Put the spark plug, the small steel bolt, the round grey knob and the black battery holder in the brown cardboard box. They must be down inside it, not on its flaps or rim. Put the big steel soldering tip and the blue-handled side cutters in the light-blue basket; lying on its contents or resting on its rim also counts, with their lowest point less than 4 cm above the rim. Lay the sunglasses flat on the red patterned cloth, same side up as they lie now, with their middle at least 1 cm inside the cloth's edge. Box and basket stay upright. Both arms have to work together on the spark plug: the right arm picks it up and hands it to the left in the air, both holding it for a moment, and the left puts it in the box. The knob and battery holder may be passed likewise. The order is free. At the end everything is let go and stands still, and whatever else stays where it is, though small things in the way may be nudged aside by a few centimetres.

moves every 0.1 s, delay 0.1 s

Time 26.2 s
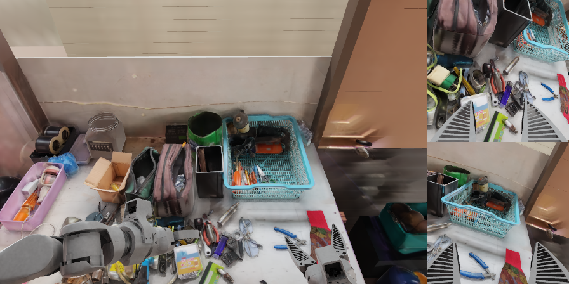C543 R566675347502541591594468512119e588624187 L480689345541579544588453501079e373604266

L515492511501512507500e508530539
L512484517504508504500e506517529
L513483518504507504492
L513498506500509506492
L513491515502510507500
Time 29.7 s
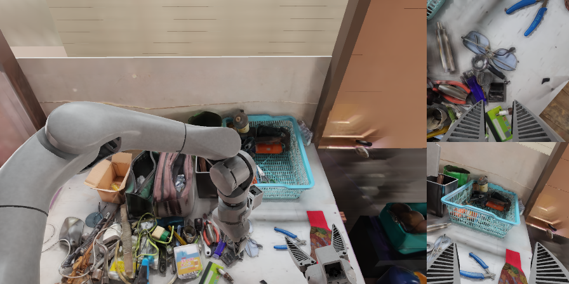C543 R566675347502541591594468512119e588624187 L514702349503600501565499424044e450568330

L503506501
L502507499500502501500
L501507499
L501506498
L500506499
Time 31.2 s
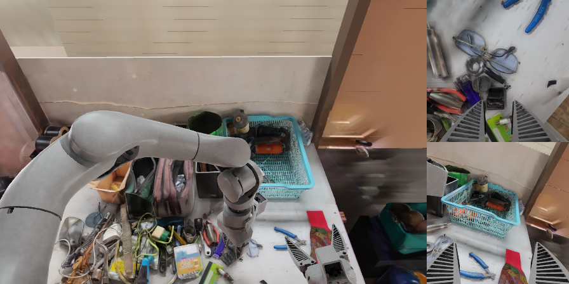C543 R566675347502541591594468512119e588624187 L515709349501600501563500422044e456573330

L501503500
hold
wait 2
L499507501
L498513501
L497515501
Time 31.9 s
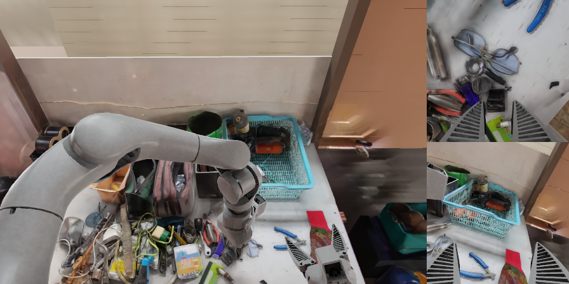C543 R566675347502541591594468512119e588624187 L515712349501600501563500422044e456575331

L498512500
L498512500500499499500
L499514501
L499512499
L500512498
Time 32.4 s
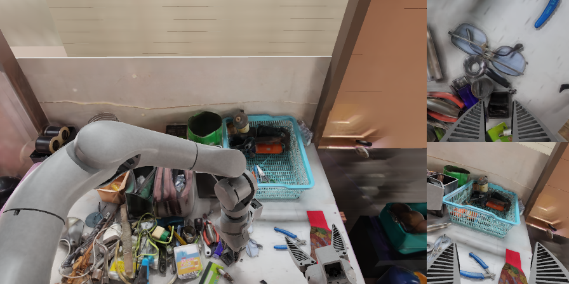C543 R566675347502541591594468512119e588624187 L514718350501600501564500423044e456579332

L500514499
L500510499
L500503499
L500500500500499500476
L500500500500500500476
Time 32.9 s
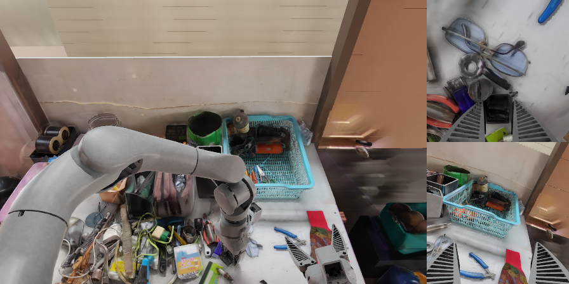C543 R566675347502541591594468512119e588624187 L514722350502600501564500423036e456581332

L500500500500500500485
L500500500500500500485
L500500500500500500485
L500489500
L500479500
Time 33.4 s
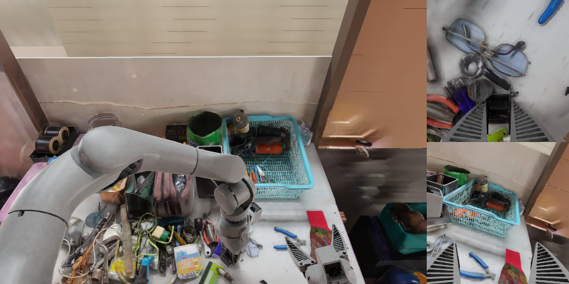C543 R566675347502541591594468512119e588624187 L514721350502600501564500423036e456579332

L500465500
L499458501
L499463502e493478496
L499471502e495483496
L499485500
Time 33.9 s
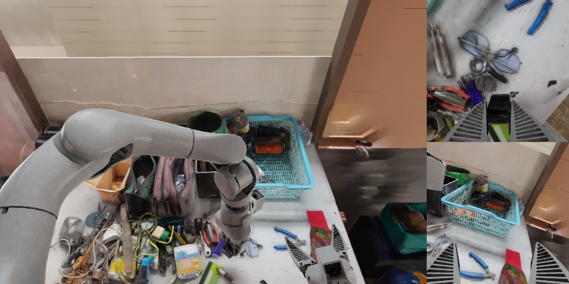C543 R566675347502541591594468512119e588624187 L514705350502600501564500423036e454571330

L499494501
hold
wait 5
L497496502500501501490
L493492504501502501490
L492489507
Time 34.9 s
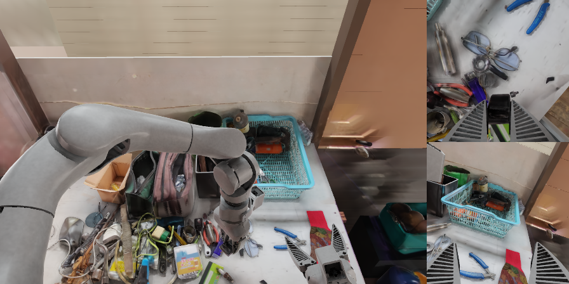C543 R566675347502541591594468512119e588624187 L513702350501600501563501422036e452568330

L491489508501502500490
L495493505
L494494504501502500490
Re492503498 L493492505
Re491503497 L491490507501502500490
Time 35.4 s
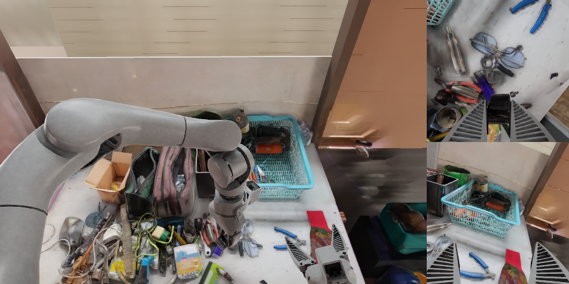C543 R566675347502541591594468513119e588624187 L509698353501600503561502420036e449565329

L491489507501503500490
L492491506
L492491506501502500490e497489496
L491490507501502500490e497488495
L491489508501502500490
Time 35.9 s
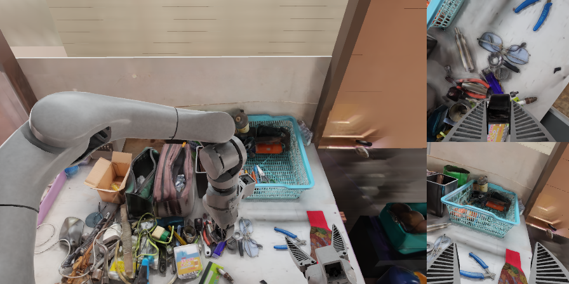C543 R566675347502541591594468512119e586625187 L505693356501600504557503418036e446562328

L490489507501503500490
L492491506
Re492502498 L491491506501502501490e498490495
Re491503498 L491490507e499488494
L491489508501502500490
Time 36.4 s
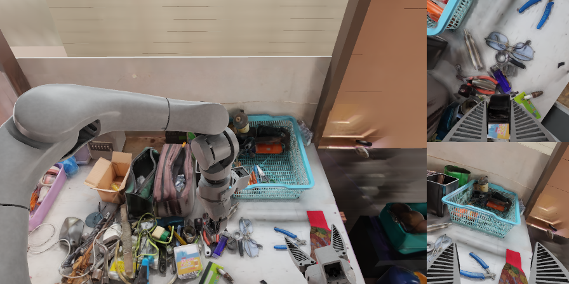C543 R566675347502541591594468512119e585625186 L501688358500600505554504416036e443558326

L490490507501503500490
L491491505e497489494
L491491505501502500490e500486493
L492489509502503500490
L492489509
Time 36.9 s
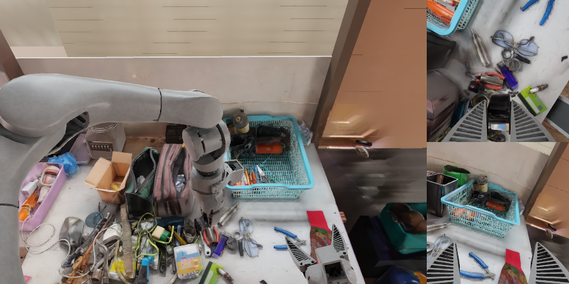C543 R566675347502541591594468512119e584626186 L496683362500600507550506414036e441553324

L491491507501502500490
Re493502498 L491492507e500488493
Re492502498 L491493506501502501490e502486491
L492490510502503500490
L491492508501503500490
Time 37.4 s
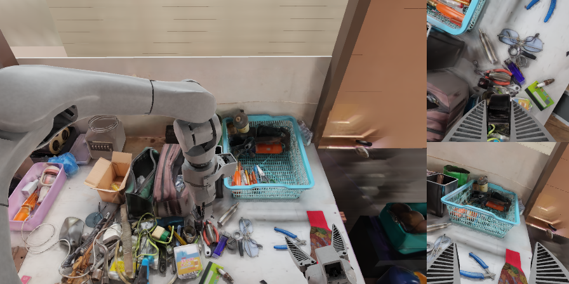C543 R566675347502541591594468512119e582626186 L491679365500600509546508412036e439549321

L488494507500502500490e498489493
L490495505500502500490e502486491
L493492509502503500490
L491495510502503500490
L488497508
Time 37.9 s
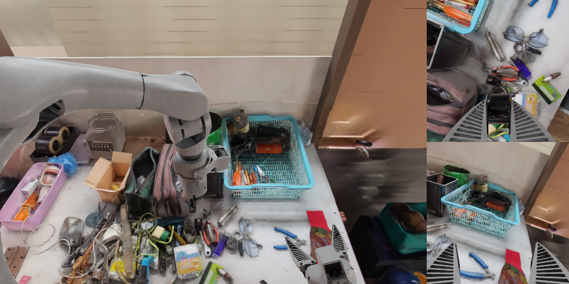C543 R566675347502541591594468512119e582626186 L485676369500599510542509410036e437545319

Re493502499 L488497507501502500490e500489492
Re493502498 L490498506e505487490
L493495510502503500490
L491497510501503500490
L489499508501503500490
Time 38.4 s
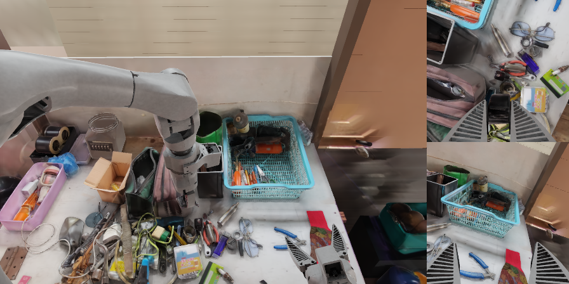C543 R566675347502541591594468512119e580627185 L479675372499599511539511408036e436542316

L488500508e498494495
L490500508501502500490e501493495
L492498510502503500490
L491499508
Re493502499 L488500508500502499490
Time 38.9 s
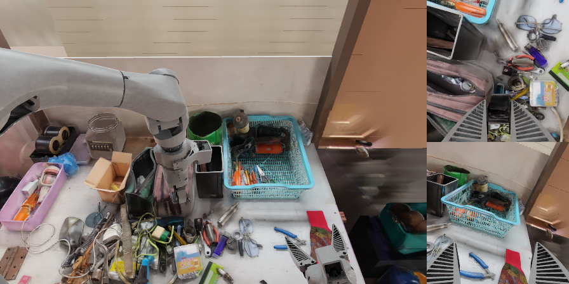C543 R566675347502541591594468512119e580627185 L473675376499599513535512407036e434541315

Re493502499 L489500509501503499490
L490500508e497498498
R497502502498498500500 L490500507500502500490e498498498
R495503504496496500500 L490499510501503500490
R494503506495496499500 L490500510501502500490
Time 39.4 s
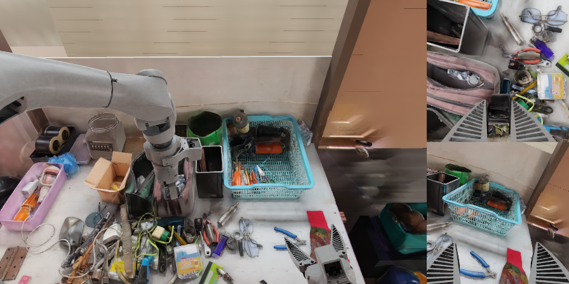C543 R565676347500544590594469516119e580630187 L467675380500599514531513406036e431541314

R493503506495496499500 L489500509501502500490
R494501506496496500500 L490500508
R494501507496496500491 L490500508501502500490
R493503507495495499491 L489500508501503500490
R493502508495495499495 L489500508501503500490
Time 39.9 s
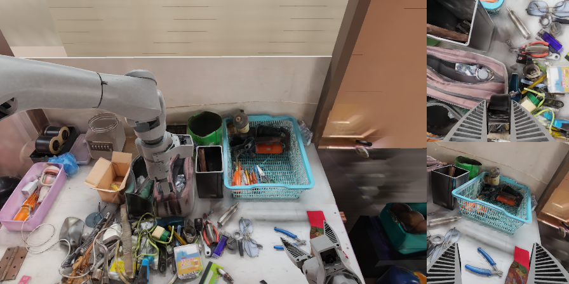C543 R562678350494552585592469526109e584640196 L461675384500599516527515405036e428541314

R493502508495495499500 L489500508501503500490
R494501508495495500500 L490500508
R494501508495495500495 L490500508500502499490
R493501508495496499495e517523542 L489499509501502499490
R493501509495495499500e519520546 L489499510501502500490
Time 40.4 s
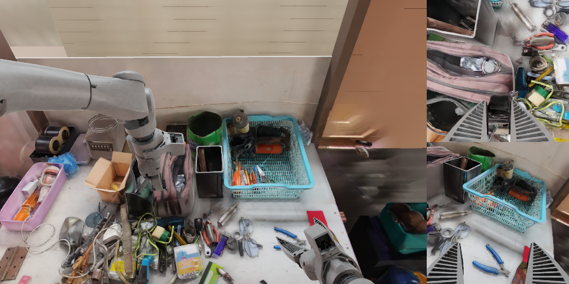C543 R557681352487561578589472537104e590652212 L455675388500599517524516404036e425541313

R496500510496495498500 L489499509501503500490
R496501509496496499500 L490499509
R494502509495497500493 L489499509501502500490
R493503509494497500493e546484551 L488499510
R498503511493497498500e549476553 L488499510501502500490
